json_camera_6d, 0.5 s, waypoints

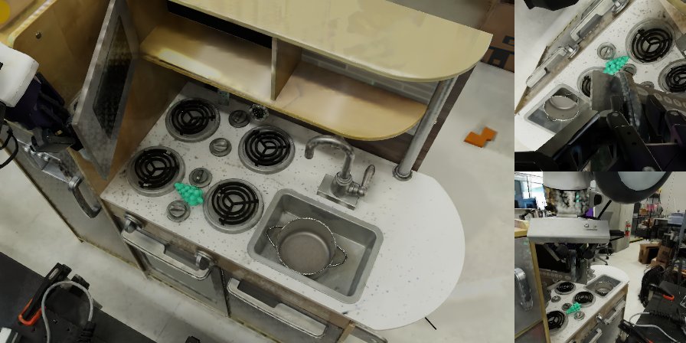R -289 -57 757, 33 39 86, -33 -81 49, 26. Camera 950, 0 -52 -86
{"arm": {"position": [-0.289, -0.057, 0.757], "rotation": [-0.886, 0.442, 0.136, -0.328, -0.809, 0.488], "gripper": 0.026}}

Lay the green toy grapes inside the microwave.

{"arm": {"position": [-0.338, -0.027, 0.729], "rotation": [-0.730, 0.647, -0.222, -0.674, -0.628, 0.388], "gripper": 0.036}}
